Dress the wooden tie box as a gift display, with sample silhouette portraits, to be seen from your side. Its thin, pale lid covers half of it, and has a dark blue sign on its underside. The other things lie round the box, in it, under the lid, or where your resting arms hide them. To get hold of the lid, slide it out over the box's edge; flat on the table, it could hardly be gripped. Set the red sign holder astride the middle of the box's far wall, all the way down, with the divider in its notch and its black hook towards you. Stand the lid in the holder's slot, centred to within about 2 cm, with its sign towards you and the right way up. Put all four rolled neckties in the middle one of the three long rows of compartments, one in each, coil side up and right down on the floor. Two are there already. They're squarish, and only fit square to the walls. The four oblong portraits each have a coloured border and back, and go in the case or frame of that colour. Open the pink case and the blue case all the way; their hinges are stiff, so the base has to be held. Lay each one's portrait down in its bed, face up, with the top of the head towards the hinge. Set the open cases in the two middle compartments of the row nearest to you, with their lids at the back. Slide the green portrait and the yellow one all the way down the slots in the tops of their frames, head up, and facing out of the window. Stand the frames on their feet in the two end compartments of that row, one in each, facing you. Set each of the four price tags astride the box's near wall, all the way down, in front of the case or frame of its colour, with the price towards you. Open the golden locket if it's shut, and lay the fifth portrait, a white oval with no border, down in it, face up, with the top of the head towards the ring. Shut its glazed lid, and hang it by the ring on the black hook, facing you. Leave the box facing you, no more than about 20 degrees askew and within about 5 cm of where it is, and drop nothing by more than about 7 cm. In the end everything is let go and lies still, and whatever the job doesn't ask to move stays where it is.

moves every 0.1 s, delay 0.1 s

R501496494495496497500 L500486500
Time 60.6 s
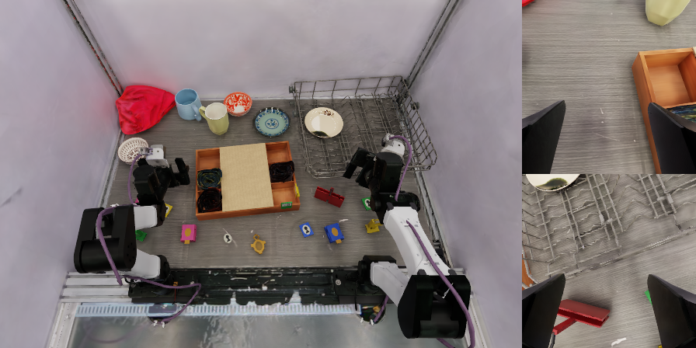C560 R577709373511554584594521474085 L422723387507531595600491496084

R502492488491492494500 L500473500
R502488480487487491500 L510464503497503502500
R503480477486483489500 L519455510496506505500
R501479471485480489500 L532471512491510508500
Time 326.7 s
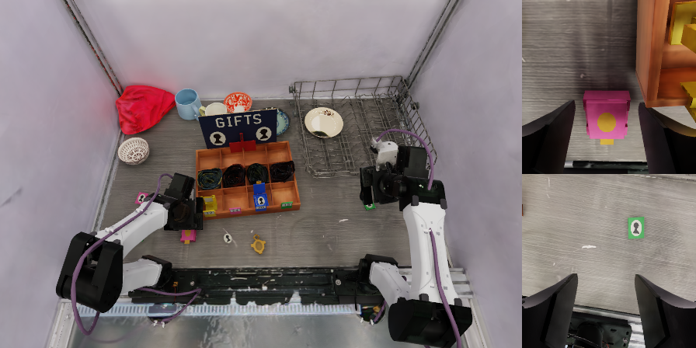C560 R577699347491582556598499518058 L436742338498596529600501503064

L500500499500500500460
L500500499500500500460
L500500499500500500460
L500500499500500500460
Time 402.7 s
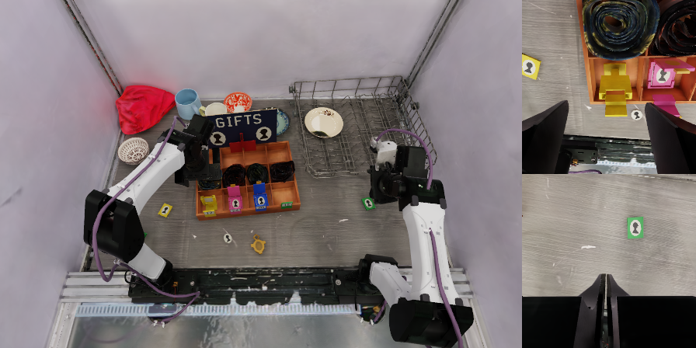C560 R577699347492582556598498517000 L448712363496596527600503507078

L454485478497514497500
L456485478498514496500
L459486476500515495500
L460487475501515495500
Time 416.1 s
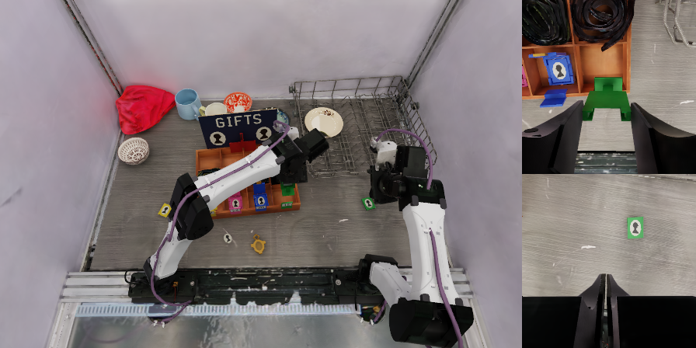C560 R577699347492582556598498517000 L517708363500589546600497507046

L497502512506496503490
L496498511507497502490
L496495512508497500490
L497496512508497500490
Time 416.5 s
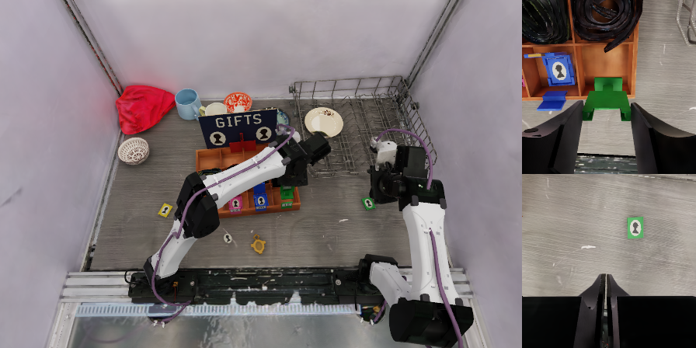C560 R577699347492582556598498517000 L517713363496590543600501508046

L498496513508497499490
L499494513509497499490
L499493514509497499490
L499490513509497499490
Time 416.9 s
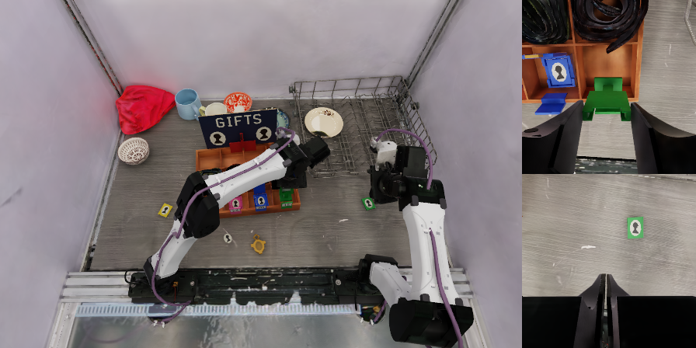C560 R577699347492582556598498517000 L516716362494590542600502508046

L499487514509497498490
L499487513509497499490
L498487513509497499490
L498486513509497499490
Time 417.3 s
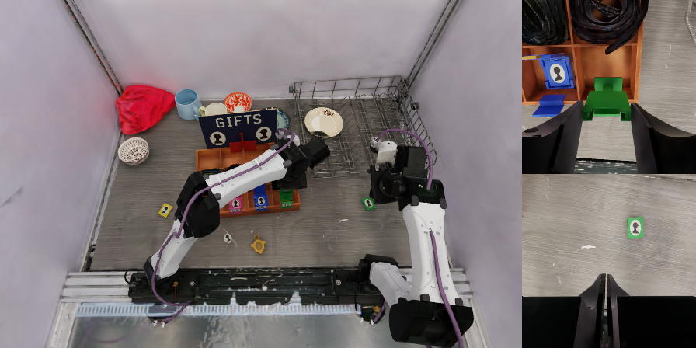C560 R577699347492582556598498517000 L516717363495590543600502508046

L498486511508498499490
L498487509506498499490
L498488506504499499490
L499489503503499499490
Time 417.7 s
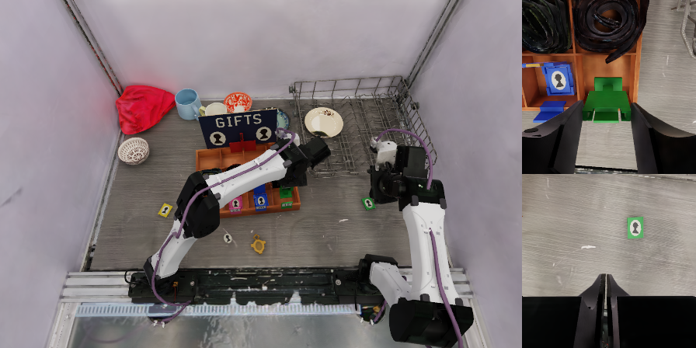C560 R577699347492582556598498517000 L516716365493588547599502510046

L499490502
L500492501
L501495500
hold
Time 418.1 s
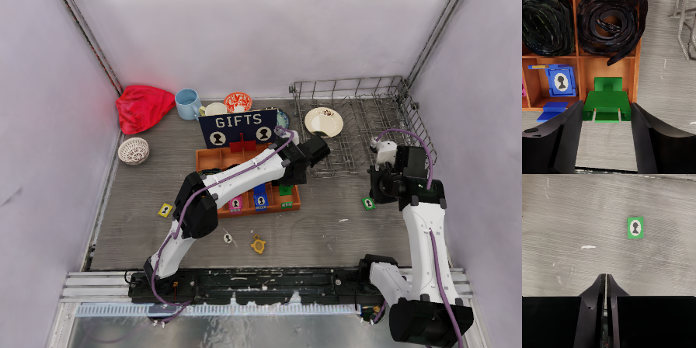C560 R577699347492582556598498517000 L516713366494587550599501511046

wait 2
L500504499
L499508499500501502490
L499510499
L499513499
L499516499
L498519498
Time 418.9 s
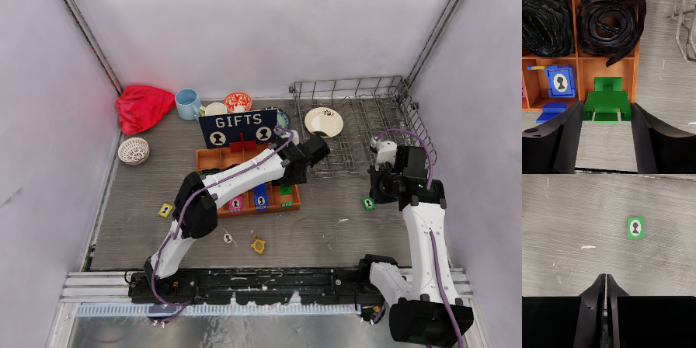C560 R577699347492582556598498517000 L516714366494586550599501511046

L499522498
L499524499
L500523499
L501520500
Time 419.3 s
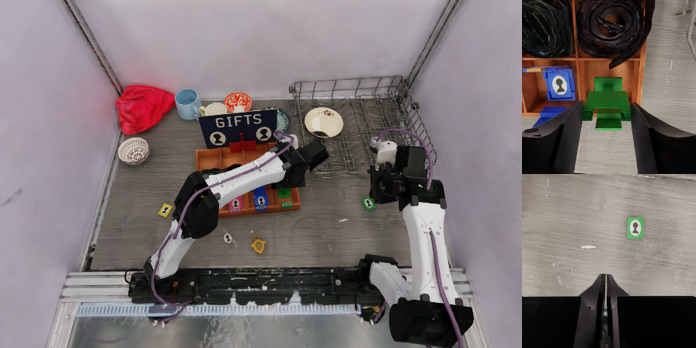C560 R577699347492582556598498517000 L515718366493587549599502511046

L502518500
L501514499
L501514499
L500514498
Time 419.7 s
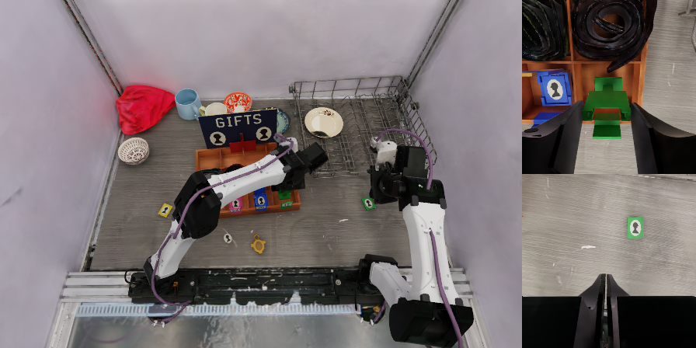C560 R577699347492582556598498517000 L516722366493587550599501511046

L499516498
L498517498
L498516498
L499512498
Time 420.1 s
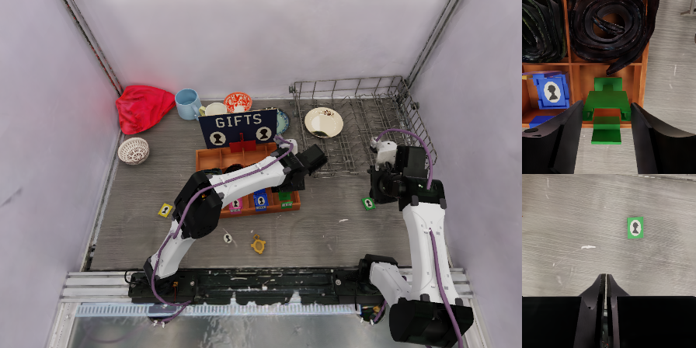C560 R577699347492582556598498517000 L516724366493586550599501511046

L499510498
L498510497
L498510497
L498508497
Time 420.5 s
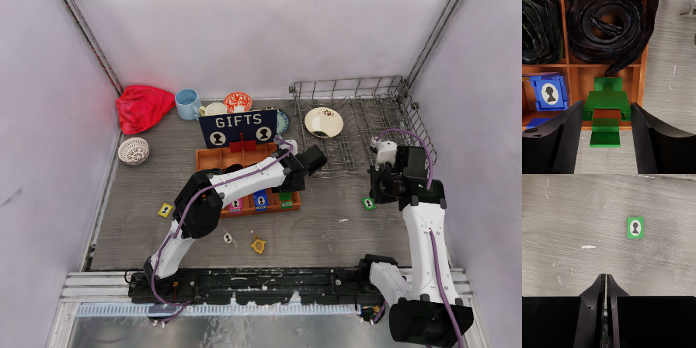C560 R577699347492582556598498517000 L516726366494586550599501511046

L499505499
L499503500
L499503500
L499502499
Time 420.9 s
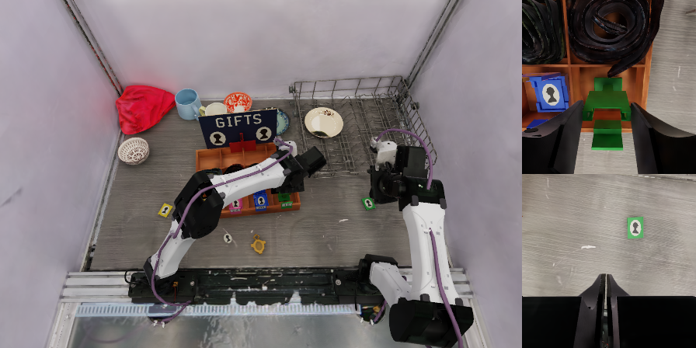C560 R577699347492582556598498517000 L515727366493586550599501511046

hold
L500502499
L499502500
hold
hold
L500502499
L500502499
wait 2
L499502500499500500514
L499502500499500500514
L500502500499500500514
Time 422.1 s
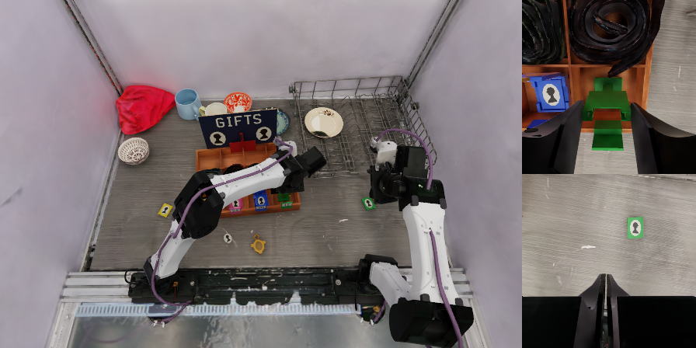C560 R577699347492582556598498517000 L515727366493586550599502511051

L500502499
L501501498
L500501499
hold
hold
L501501499
L501501498
L501501499
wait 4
R505510508499499500500 L501496500
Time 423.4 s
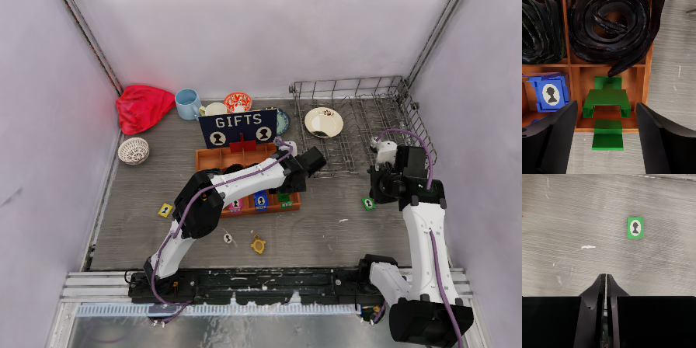C560 R577699347492582556598498517000 L515727366493586550599502511059

R510520515499498500500 L501489501
R516531521499497500500 L501480499
R518540523499496500500 L502470499
R517538524501495500500 L500467497
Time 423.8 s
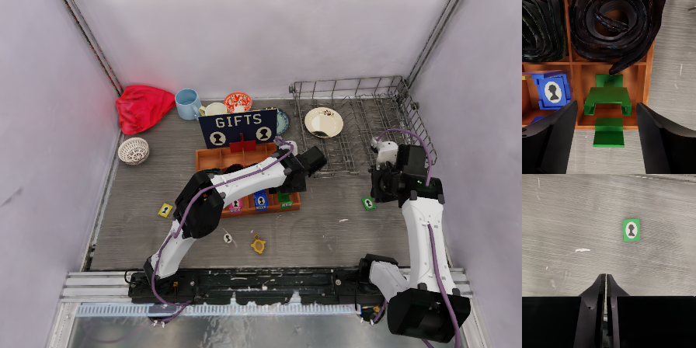C560 R580705350492584554598499517000 L515725366492587549599503511059

R515534522504494500540 L487467503499500499500
R515530521506494500540 L474467509
R516532519505494500540 L464465513498501499500
R511524515504494500529 L468463514
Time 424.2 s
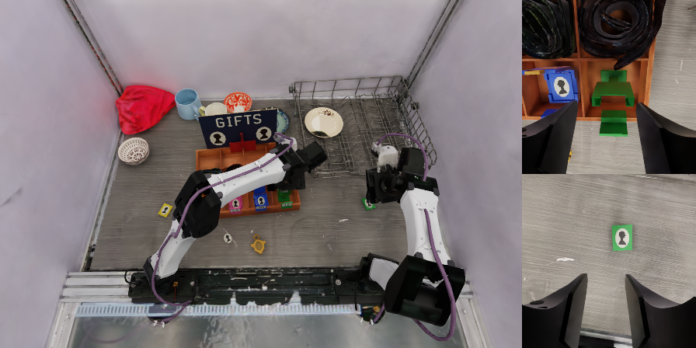C560 R585717354491585551598499519040 L513721366491588546599505510059

R508521512504495500525 L464462512500501497500
R506518510505495500515 L464466508499503497500
R507522508504496501500 L458470507498504498500
R506519505503497501500 L467474505499503497500
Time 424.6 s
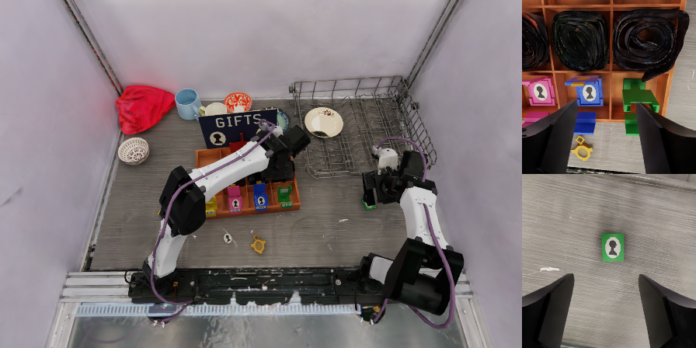C560 R588723357490585552598498522066 L502714371492589545599504510059

R503518505502497501500 L466472506499503497500
R500516504503497501500 L465472503500504496500
R499519504503497501500 L459472503499504497500
R499517501 L466475502500503497500
